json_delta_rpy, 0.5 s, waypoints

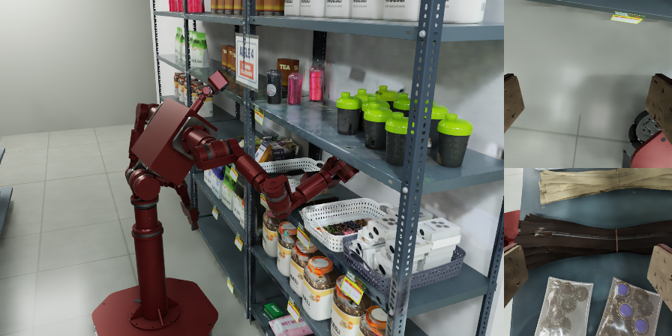R 568 -486 93, 15 66 -73, 97 -25 -3, 74. L 383 405 -417, 23 0 -97, 1 -100 0, 74. Base. Head -30 56. Camera -479 -1849 814, 46 82 -34, 87 -49 0

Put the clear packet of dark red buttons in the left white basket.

{"right": {"position": {"x": -33.7, "y": -30.7, "z": -26.0}, "rotation": {"roll": -7.5, "pitch": 7.7, "yaw": -5.8}}, "left": {"position": {"x": 0.0, "y": -0.2, "z": -0.1}}, "base": {"forward": -0.1, "left": -0.1, "turn_left": 0.0}}
